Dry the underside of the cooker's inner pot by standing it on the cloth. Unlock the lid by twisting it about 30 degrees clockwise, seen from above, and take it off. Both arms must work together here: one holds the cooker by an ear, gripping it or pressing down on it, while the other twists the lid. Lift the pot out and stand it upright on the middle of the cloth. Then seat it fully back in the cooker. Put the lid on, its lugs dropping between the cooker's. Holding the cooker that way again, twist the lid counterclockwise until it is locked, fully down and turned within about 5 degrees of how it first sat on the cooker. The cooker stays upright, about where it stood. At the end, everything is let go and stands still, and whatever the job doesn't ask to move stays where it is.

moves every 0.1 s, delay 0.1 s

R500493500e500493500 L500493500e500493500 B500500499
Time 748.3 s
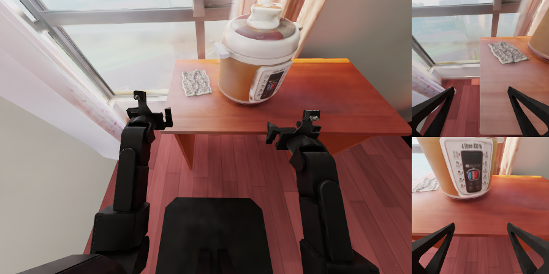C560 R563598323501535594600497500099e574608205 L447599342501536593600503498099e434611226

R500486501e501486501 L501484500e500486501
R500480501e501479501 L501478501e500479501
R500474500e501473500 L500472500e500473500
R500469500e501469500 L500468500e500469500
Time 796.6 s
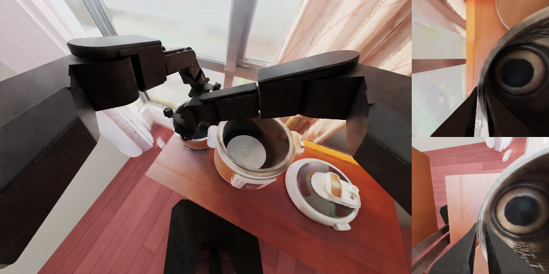C560 R477621317469595494540519590015e560540311 L500618370533594507461521410014e451532314

R498501501 L505509495
R498501501 L504509495
R498501501 L505509495
R498501501 L505509495
R498501500499501500528 L505508495500502501529
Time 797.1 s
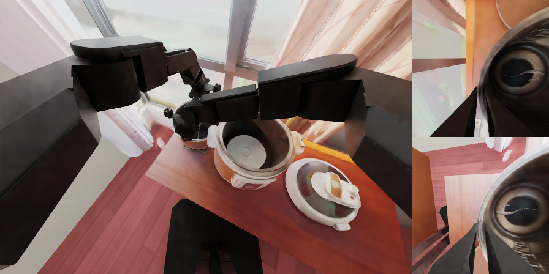C560 R477621317469595494541519589015e560541311 L500619370532594507461520410014e452533314

R498500500499501500528 L504505496500502500529
R499500500499501500522 L502503495499501501524
R500498503 L498504495499501501506
R501497505 L499503496
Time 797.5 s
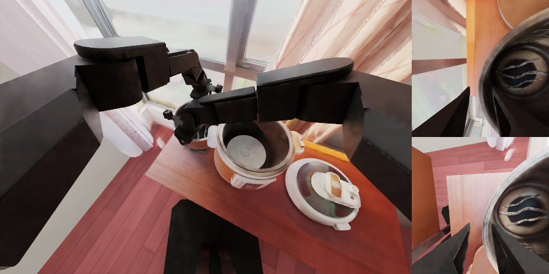C560 R476622316468595492540521589040e560542310 L501619370532594508460522411041e453533314

R501497504 L498503497
R501497504 L498502498
R501498503 L497500500
R501499502
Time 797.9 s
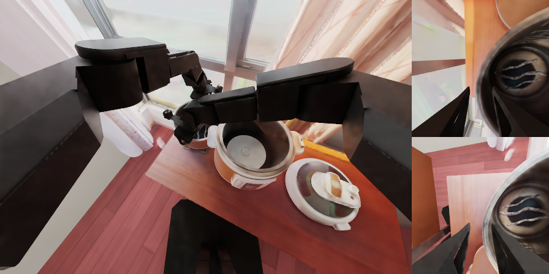C560 R476622316468595492541521589040e560542311 L501620369532594507459521411041e453533314

R501499502
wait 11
R500499500501500500465 L499499500500499500465
R500499500500499500465 L500499500500500500465
R499499499500499500478 L501499500499500500478
R499499499500499500491 L502498501500500500493
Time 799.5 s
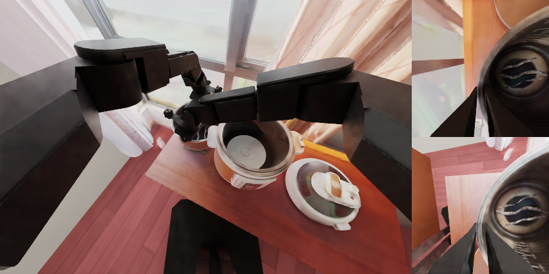C560 R476622317469595492541521589016e560542311 L500620369532594507459520411014e452533314

R499498498500499500491 L502498501500500500493
R499499499500499500491 L503498500500500500493
R500492499 L503491501
R500485499 L502485501
R500480500 L501481501
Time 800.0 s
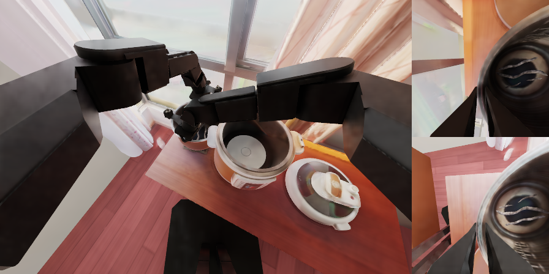C560 R476621316469595491540521589016e560541311 L500620368530595506459519411014e452533314

R497477502 L500477503501500499490
R496482505501493501490 L488480511501493498490
R495489507501488502490 L476487517501488498490
R496493511501486501490 L468490521501484498490
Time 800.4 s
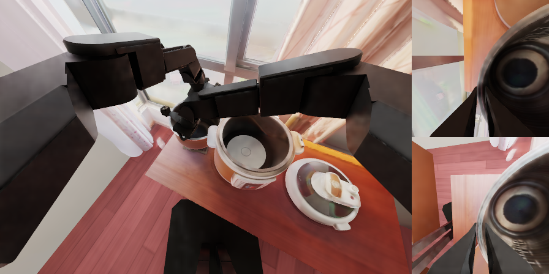C560 R476616316469594488532522592015e560538312 L495616370528596508465518408014e448531314

R496496511501484500490 L465491521501481498490
R495485509501490500490e494493501 L477479515501488497490
R495474507e502490502 L491468509501495497490
R499457503501498501490 L497452506502496498490
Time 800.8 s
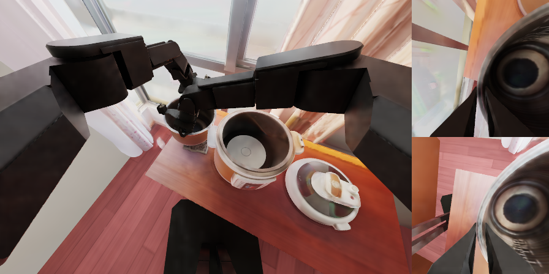C560 R475610319473595483517522596015e560532313 L484611375525596513483518403014e439529313

R504447502502494501490 L497441506502494497490
R508434502501490502490 L494429506502492497490
R510427502501489502490 L492422506503491497490e467480491
R509424502502489502490e519463500 L493417505504491497490e469478490
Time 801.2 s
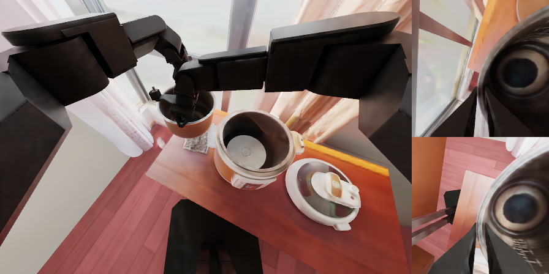C560 R479587319476595480504522597015e565520313 L481587376523596516496517402014e430522311

R510424501502489502490e517462498 L494417504503490496490
R521433494501489503490 L504427495503490498490
R535440487501487502490 L515432488504489498490
R549464473500488502490 L534457474504493498490
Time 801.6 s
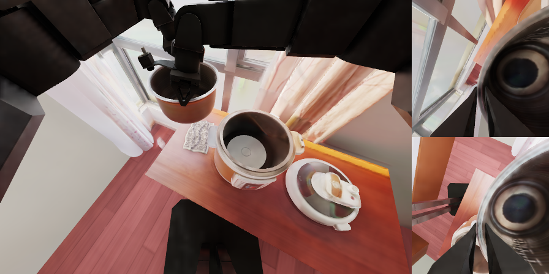C560 R486565317479595477490522597015e572509311 L478566374521596520513518402014e421517308

R556485466501490502490e554474482 L545477467504495498490
R561496460500490501490e556477478 L552489459502496498490
R564497458500489499490 L553492458501496497490e509494504
R563500458499489499490 L552492458501497499490e516488506
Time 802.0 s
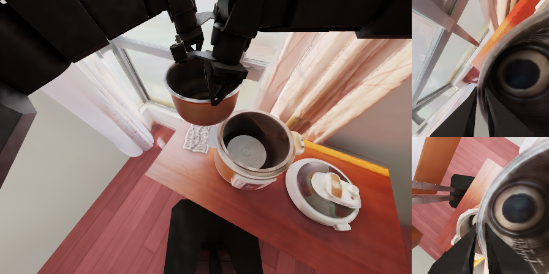C560 R509561306480595476479520596015e593501302 L494562362519595525527519406015e420516308

R562500459499490500490 L554491459502498500490
R562499461500490500490e551487463 L554490459502497500490
R563499461500490499490e549486458 L553491459502497499490
R560500462499491498490 L551493460502497499490e537481510
